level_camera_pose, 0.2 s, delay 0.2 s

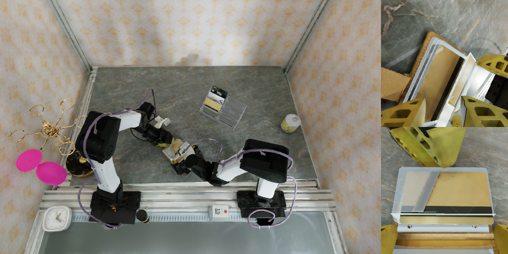R -21 936 382, -54 55 64, 75 -3 66, 84. L -74 922 431, 72 67 -19, 65 -74 -15, 27. Camera 960, 2 87 49, 100 -2 0
R495734346446555564575497566084 L481731358572567481565426485027

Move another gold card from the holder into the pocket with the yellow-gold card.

R494734345444554563574499567079 L483731356572567482566426486028
